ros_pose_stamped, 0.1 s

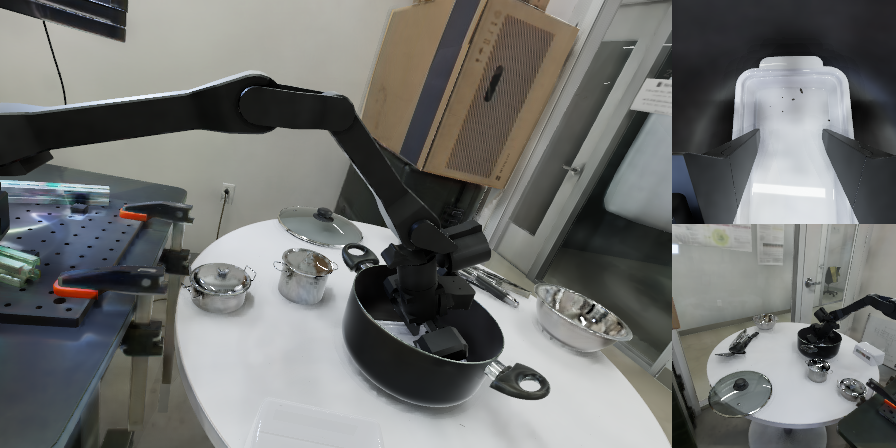R 598 -95 29, 46 -4 -89, -16 -99 -4, 61. Camera 172 -444 391, 46 81 -36, 88 -38 27
pose: {position: {x: 0.5978, y: -0.0946, z: 0.0289}, orientation: {x: -0.968, y: 0.082, z: -0.237, w: 0.000}}
gripper: {position: 0.0609}

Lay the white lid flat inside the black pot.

pose: {position: {x: 0.5988, y: -0.0949, z: 0.0254}, orientation: {x: -0.967, y: 0.083, z: -0.243, w: 0.000}}
gripper: {position: 0.0859}
